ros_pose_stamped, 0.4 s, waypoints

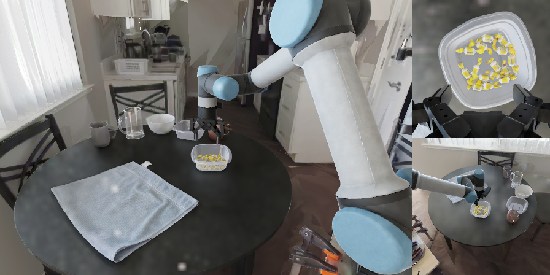R 658 -194 119, 0 0 -100, -96 -27 0, 85. Camera 143 575 551, 51 -76 -41, -83 -56 1
pose: {position: {x: 0.6576, y: -0.1941, z: 0.1188}, orientation: {x: 0.798, y: -0.603, z: 0.000, w: 0.001}}
gripper: {position: 0.0850}

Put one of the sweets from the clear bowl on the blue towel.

pose: {position: {x: 0.6725, y: -0.1847, z: 0.0950}, orientation: {x: 0.680, y: -0.733, z: 0.000, w: -0.002}}
